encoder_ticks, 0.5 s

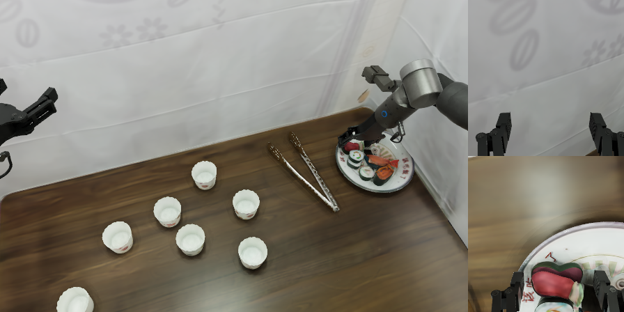R joints 79 55 -92 -61 129 58 -30, 531 -408 40, 24 12 -96, -22 -96 -17, 65. L joints -37 36 -2 -105 -40 57 -26, 574 211 416, 82 -56 -14, -56 -83 0, 72. Camera 123 74 801, 52 -20 -83, -36 -93 0
2947,2669,1003,1351,3515,2708,1707,65,1628,2455,2025,849,1598,2696,1752,72

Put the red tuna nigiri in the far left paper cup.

2966,2657,951,1364,3519,2690,1739,34,1628,2455,2025,849,1598,2696,1752,72
